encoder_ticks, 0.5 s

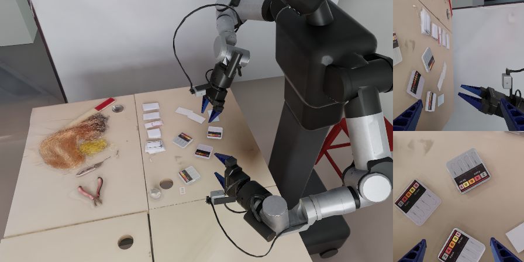R joints -52 -66 67 -136 -38 73 -14, 319 -153 123, 41 14 -90, 21 -98 -5, 68. L joints -2 42 -6 -87 128 61 105, 356 153 174, 43 -89 -16, 0 -18 98, 85. Camera 562 807 1014, -15 -70 -70, -98 21 0
1457,1301,2813,506,1611,2878,1887,68,2022,2530,1975,1061,3509,2747,3247,85

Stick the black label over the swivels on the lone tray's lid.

1557,957,2797,412,1596,2504,1579,86,2022,2530,1975,1061,3509,2747,3247,85
